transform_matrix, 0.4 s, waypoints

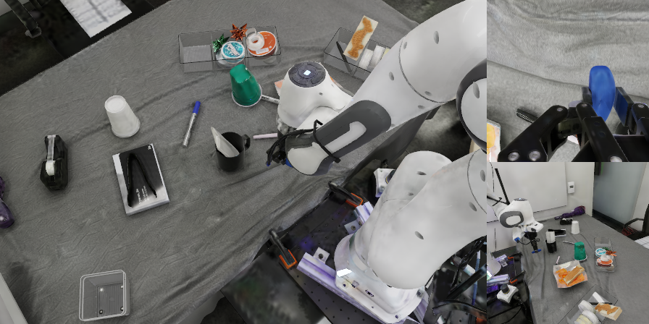R 317 -30 121, 2 1 -100, 7 100 1, 26. Camera 14 371 1055, 35 -29 -89, -65 -76 -1
matrix: -0.997 0.070 0.016 0.317 0.070 0.998 0.005 -0.030 -0.016 0.006 -1.000 0.121; gripper: 0.026

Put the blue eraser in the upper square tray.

matrix: -0.892 -0.451 0.004 0.362 -0.451 0.892 -0.002 0.074 -0.003 -0.004 -1.000 0.162; gripper: 0.000
